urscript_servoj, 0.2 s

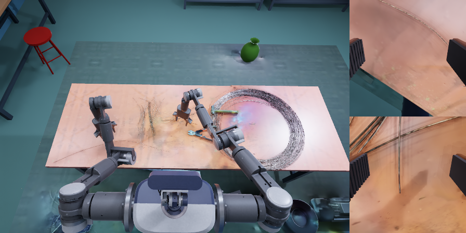R joints -29 108 77 -29 5 89 49, 604 -48 32, 2 4 -100, -46 -89 -5, 73. L joints -129 -104 89 -103 22 146 -31, 447 420 145, -8 1 -100, 64 -76 -6, 74. Camera -85 7 1345, 49 0 -87, 1 -100 1
servoj([-0.5113, 1.8824, 1.3439, -0.5078, 0.0830, 1.5604, 0.8603]) # right
rq_move(5) # right
servoj([-2.2556, -1.8225, 1.5494, -1.8008, 0.3806, 2.5463, -0.5453]) # left
rq_move(2) # left

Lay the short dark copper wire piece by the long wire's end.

servoj([-0.4835, 1.8800, 1.2959, -0.4550, 0.1430, 1.5236, 0.8670]) # right
servoj([-2.2488, -1.8246, 1.5515, -1.8071, 0.3826, 2.5463, -0.5453]) # left
